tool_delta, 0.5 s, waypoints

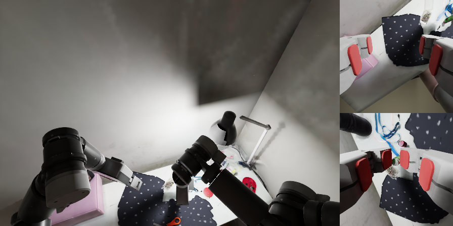R 73 802 281, 9 96 25, -5 26 -97, 19. L -175 667 260, 6 98 20, 93 1 -36, 105. Base. Camera 905, 1 72 69, 100 -1 0

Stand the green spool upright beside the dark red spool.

R499501506500500500501 L500500500500500500501 B500500500
